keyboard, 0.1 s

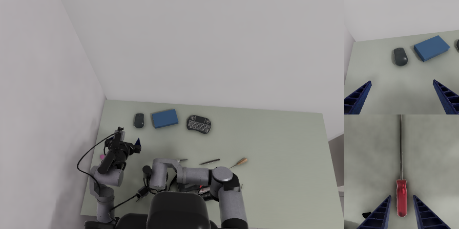R -71 1313 173, -14 98 -10, -61 0 79, 38. L -206 1136 379, 16 58 80, 98 -1 -20, 103. Camera 1336, 1 91 40, 100 -1 0

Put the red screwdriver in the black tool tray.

R> f2 s2 x38
